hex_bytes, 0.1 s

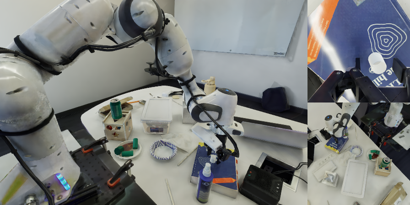R 271 559 529, 0 100 0, -44 0 90, 55. Camera 626, -1 44 90, 100 3 0

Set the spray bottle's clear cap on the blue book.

8027FE7258087F4801013
